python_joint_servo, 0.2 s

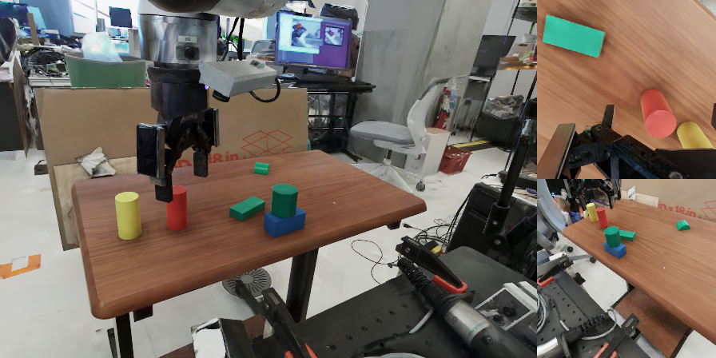R joints 0 23 20 -125 -16 145 -9, 521 192 67, -1 -2 -100, -65 76 0, 83. Camera 112 310 273, 78 -49 -40, -50 -86 9
arm.servo_j([-0.004, 0.398, 0.348, -2.186, -0.271, 2.538, -0.166])
arm.gripper.move(0.083)

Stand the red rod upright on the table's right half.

arm.servo_j([0.009, 0.438, 0.340, -2.150, -0.281, 2.556, -0.169])
